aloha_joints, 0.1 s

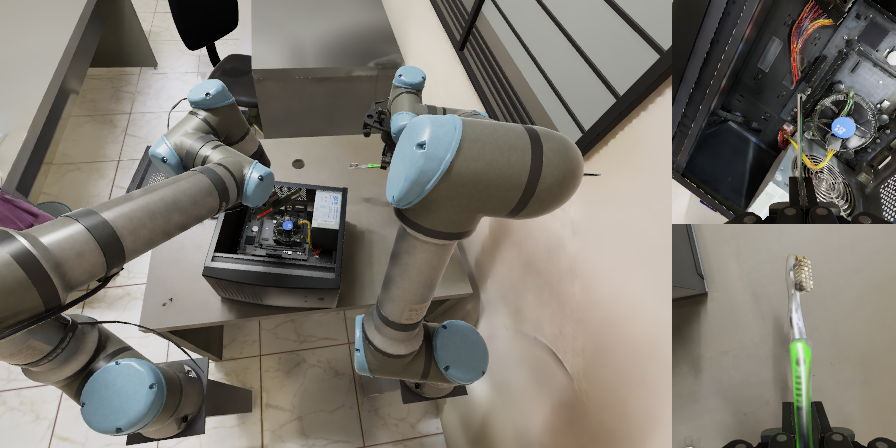R joints 77 -69 103 -123 -90 -82, 590 -305 187, 0 2 -100, 93 -36 -1, 14. L joints 53 -85 113 -121 -111 -150, 418 40 273, -18 -29 -94, 90 34 -27, 3. Camera -59 -13 980, 48 -12 -87, -13 -99 6
[0.918, -1.477, 1.970, -2.111, -1.937, -2.623, 0.03, 1.349, -1.201, 1.793, -2.138, -1.571, -1.428, 0.16]

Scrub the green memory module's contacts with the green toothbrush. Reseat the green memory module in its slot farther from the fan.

[0.792, -1.510, 1.972, -2.045, -1.728, -2.366, 0.00, 1.342, -1.134, 1.821, -2.235, -1.597, -1.403, 0.00]
